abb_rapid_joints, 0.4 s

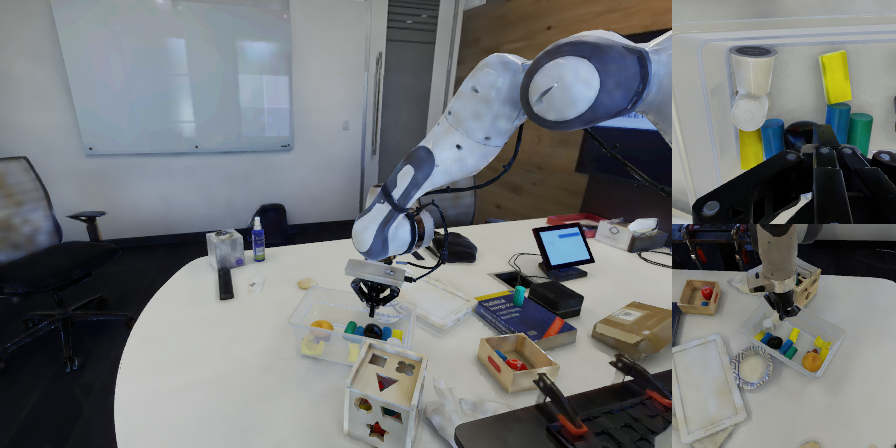R joints 42 43 -15 -109 22 152 47, 559 278 139, 2 3 -100, 59 81 3, 0. Camera -149 614 669, 89 -29 -34, -30 -95 2
MoveAbsJ [41.5,43.3,-14.8,-109.2,21.5,151.9,46.7], vmax, fine, tool0;
g_MoveTo 0.3;

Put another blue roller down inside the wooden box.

MoveAbsJ [43.1,54.2,-15.7,-94.5,20.0,146.6,51.4], vmax, fine, tool0;
g_MoveTo 0.0;
